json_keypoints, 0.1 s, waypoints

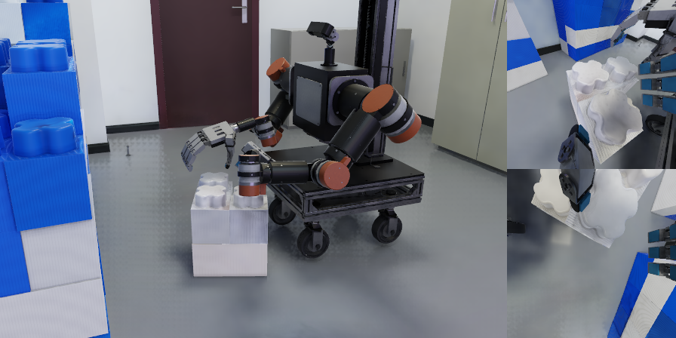R 472 -115 393, -11 -24 -96, -88 47 -2, 131, tips -102 -37 149, -157 -191 133, -128 -210 130, -99 -228 128. L 421 172 403, 57 -18 -80, -10 -98 15, 125, tips -104 41 146, -146 189 136, -116 204 136, -83 215 135. Camera 943 1677 1041, -32 -88 -34, -94 34 0
{"right": {"points": [484.8, -85.5, 508.3, 538.5, -149.8, 393.9, 405.1, -79.3, 391.2], "thumb": [-101.7, -37.2, 148.7], "index": [-156.6, -191.1, 133.2], "middle": [-128.4, -210.2, 130.3], "ring": [-99.4, -228.1, 128.5]}, "left": {"points": [352.6, 193.3, 499.1, 414.0, 100.7, 413.7, 428.8, 243.0, 392.5], "thumb": [-104.1, 40.5, 146.1], "index": [-146.5, 188.9, 135.9], "middle": [-115.7, 203.5, 135.8], "ring": [-83.4, 214.8, 135.4]}}

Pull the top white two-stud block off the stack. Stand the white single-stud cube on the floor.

{"right": {"points": [488.0, -53.4, 506.6, 540.1, -119.7, 392.3, 403.9, -52.4, 392.1], "middle": [-128.6, -210.4, 130.2], "ring": [-99.0, -227.6, 128.7]}, "left": {"points": [352.0, 168.3, 495.2, 409.4, 73.6, 408.7, 425.0, 217.1, 385.5], "thumb": [-103.8, 40.5, 146.1], "index": [-146.4, 188.8, 136.0], "middle": [-115.5, 203.1, 135.9], "ring": [-83.3, 214.7, 135.4]}}
